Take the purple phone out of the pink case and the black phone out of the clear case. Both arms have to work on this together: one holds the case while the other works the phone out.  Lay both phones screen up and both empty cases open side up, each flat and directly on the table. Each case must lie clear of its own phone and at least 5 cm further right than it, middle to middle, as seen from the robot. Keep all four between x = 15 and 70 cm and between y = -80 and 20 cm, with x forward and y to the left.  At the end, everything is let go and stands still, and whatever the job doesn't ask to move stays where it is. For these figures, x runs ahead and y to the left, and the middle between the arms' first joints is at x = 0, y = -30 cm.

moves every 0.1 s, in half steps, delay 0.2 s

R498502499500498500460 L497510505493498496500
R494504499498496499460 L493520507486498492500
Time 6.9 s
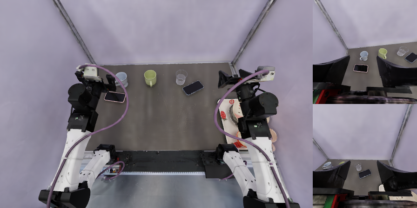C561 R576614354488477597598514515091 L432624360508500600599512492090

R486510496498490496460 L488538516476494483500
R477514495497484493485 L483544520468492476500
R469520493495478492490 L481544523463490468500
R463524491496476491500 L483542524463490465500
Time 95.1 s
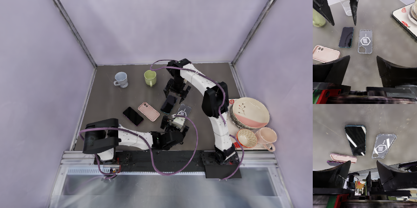C561 R521693364497600498586501450088 L522693324543537583588505452089

R499468497
R499468497504500505500
R498470499504500505500
R497478501505500503500
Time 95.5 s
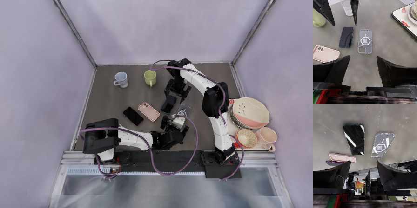C561 R521693363498600496586500450088 L522693324543537583588505452089

R497490501
hold
R498508499
R498508499
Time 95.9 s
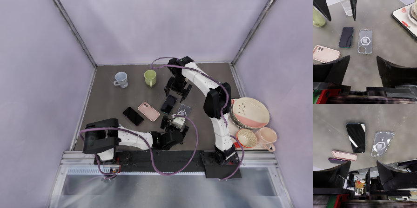C561 R521688363496600500586504450088 L522693324543537583588505452089

R498510499
R498508499
R498508499
R498508499
R498508499
R498508499
R500508500
R500508500
R500508500
R500508500
R501508498
R501508498
R501508498
R501506498
R501506498
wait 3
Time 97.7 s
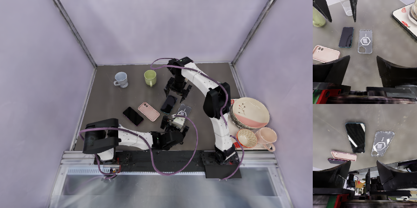C561 R521689363496600499586503450088 L522693324543537583588505452089

hold
hold
hold
hold
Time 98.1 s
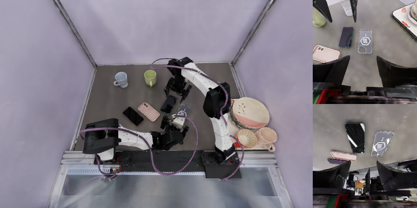C561 R521689363496600499586502450088 L522693324543537583588505452089

done
